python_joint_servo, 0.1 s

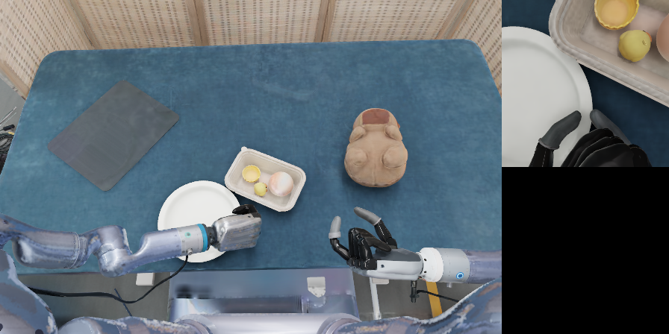R joints 32 -92 -22 -55 -139 107 -112, 220 -156 226, 88 45 -12, -45 89 4, 31, tips -3 94 119, -21 122 146, -23 84 87, -35 87 69, -52 89 61. L joints -34 -98 -10 -82 123 29 79, 281 54 20, 24 10 -97, 2 -100 -9, 10, tips 23 102 106, 50 115 132, 41 86 80, 48 89 59, 62 90 47. Camera 12 7 844, 45 2 -89, 0 -100 -2
right.servo_j([0.564, -1.598, -0.383, -0.959, -2.434, 1.860, -1.961])
right.gripper.move(0.031)
right.move_thumb(-0.003, 0.094, 0.119)
right.move_index(-0.021, 0.122, 0.146)
right.move_middle(-0.023, 0.084, 0.087)
right.move_ring(-0.035, 0.087, 0.069)
right.move_little(-0.052, 0.089, 0.061)
left.servo_j([-0.592, -1.704, -0.168, -1.425, 2.141, 0.499, 1.373])
left.gripper.move(0.010)
left.move_thumb(0.023, 0.102, 0.106)
left.move_index(0.050, 0.115, 0.132)
left.move_middle(0.041, 0.086, 0.080)
left.move_ring(0.048, 0.089, 0.059)
left.move_little(0.062, 0.090, 0.047)

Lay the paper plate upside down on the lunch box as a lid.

right.gripper.move(0.038)
right.move_thumb(-0.003, 0.094, 0.118)
left.servo_j([-0.588, -1.709, -0.163, -1.401, 2.145, 0.514, 1.371])
left.gripper.move(0.000)
left.move_thumb(0.022, 0.103, 0.104)
